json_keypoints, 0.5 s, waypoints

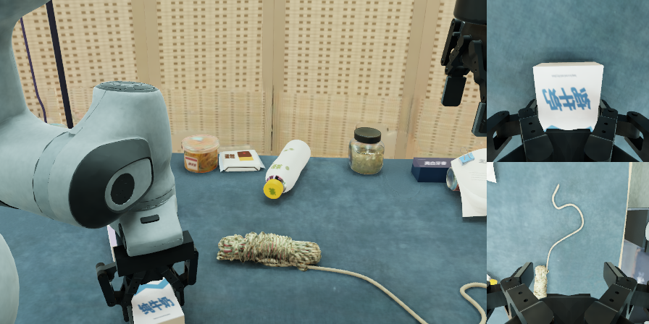R 340 -245 314, 3 1 -100, -100 0 -3, 85. L 319 146 21, 0 0 -100, -41 91 0, 58. Camera -158 1 493, 90 3 -44, 3 -100 0
{"right": {"points": [336.7, -245.7, 433.7, 392.5, -244.9, 315.3, 287.6, -245.0, 312.3]}, "left": {"points": [319.8, 146.2, 141.2, 303.5, 181.6, 21.3, 335.3, 110.8, 21.2]}}

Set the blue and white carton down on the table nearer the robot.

{"left": {"points": [319.5, 146.1, 143.2, 297.8, 193.9, 23.3, 340.9, 98.5, 23.2]}}
